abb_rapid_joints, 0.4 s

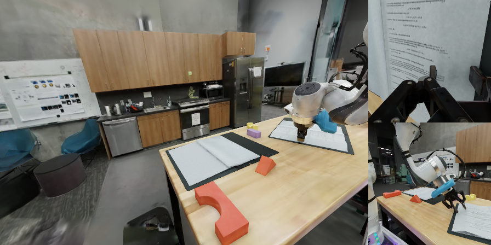R joints -35 -4 -12 -150 -89 159 25, 331 -359 31, 9 -59 -80, -16 79 -59, 45. Camera 152 499 369, 81 -51 -30, -56 -82 -10
MoveAbsJ [-34.9,-3.8,-11.5,-150.4,-88.8,159.3,25.2], vmax, fine, tool0;
g_MoveTo 45.3;

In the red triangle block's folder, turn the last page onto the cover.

MoveAbsJ [-34.6,-5.5,-9.6,-151.9,-100.3,155.4,38.9], vmax, fine, tool0;
g_MoveTo 45.0;
